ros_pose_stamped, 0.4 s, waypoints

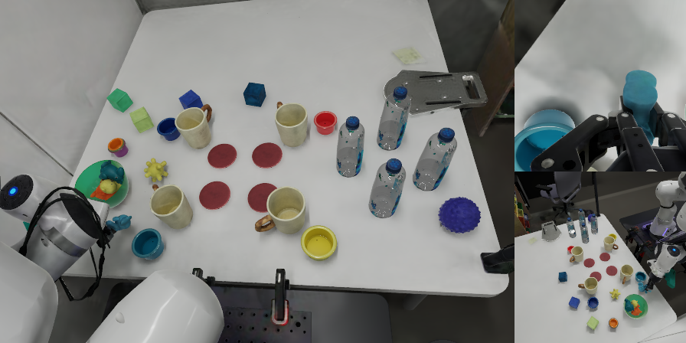R 344 366 73, 21 10 -97, 75 63 22, 21. Camera 16 -196 856, 53 18 -83, 8 -98 -17
pose: {position: {x: 0.3442, y: 0.3660, z: 0.0726}, orientation: {x: 0.422, y: 0.899, z: 0.090, w: 0.074}}
gripper: {position: 0.0209}

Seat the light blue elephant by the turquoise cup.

pose: {position: {x: 0.3525, y: 0.3816, z: 0.0557}, orientation: {x: 0.428, y: 0.895, z: 0.099, w: 0.075}}
gripper: {position: 0.0002}
